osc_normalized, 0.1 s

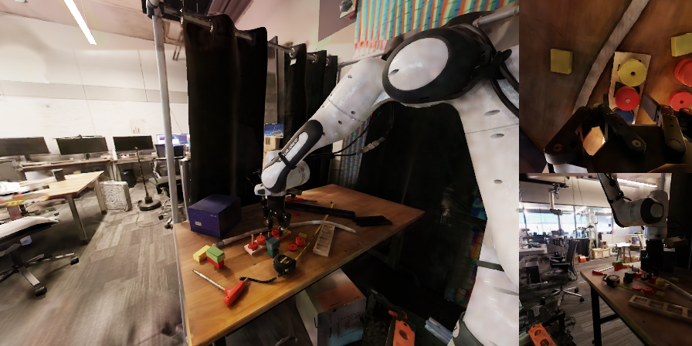R 579 -28 36, 0 0 -100, -100 2 0, 52. Camera 135 471 457, 71 -66 -24, -69 -72 -3

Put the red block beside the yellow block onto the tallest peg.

[-0.001, 0.002, -0.001, 0.000, 0.000, 0.000, -0.25]
